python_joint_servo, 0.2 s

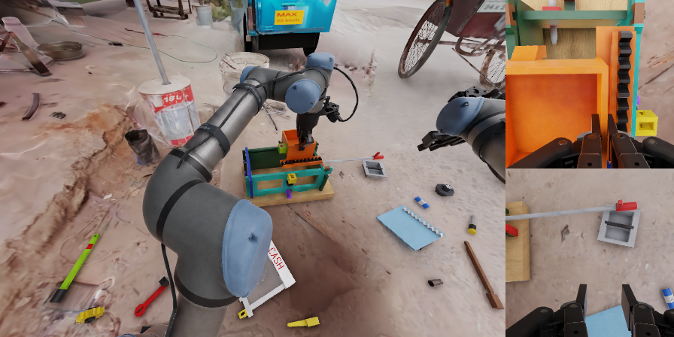R joints -105 -97 -90 -63 99 -18, 581 -554 332, 38 6 -92, 8 -100 -3, 34. L joints -115 -132 -40 -98 89 54, 637 -147 272, -1 -2 -100, -98 -18 1, 7. Camera 94 4 750, 66 6 -75, 6 -100 -3
right.servo_j([-1.827, -1.691, -1.564, -1.093, 1.732, -0.322])
right.gripper.move(0.034)
left.servo_j([-2.008, -2.302, -0.700, -1.713, 1.555, 0.936])
left.gripper.move(0.007)

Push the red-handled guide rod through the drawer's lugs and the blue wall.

right.servo_j([-1.840, -1.876, -1.377, -1.160, 1.756, -0.008])
left.gripper.move(0.000)
